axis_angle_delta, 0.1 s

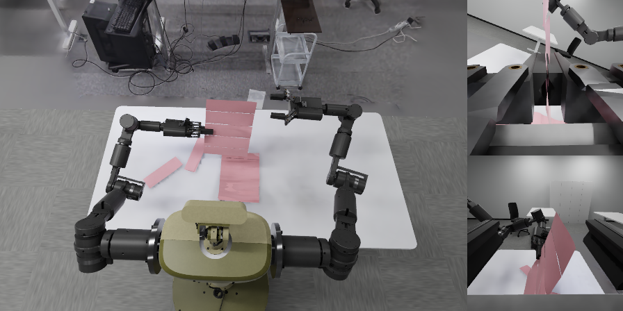R 541 -178 506, 0 100 4, 100 0 4, 76. L 530 69 325, 2 -100 -9, -93 -5 36, 1. Camera -142 -41 1379, 46 0 -89, 4 -100 2

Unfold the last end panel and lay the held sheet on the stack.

right position: 0.0 0.0 0.0; gripper: 7.7
left position: -1.0 -1.4 -4.8; rotation: 0.22 0.96 0.15 13.2; gripper: 0.0
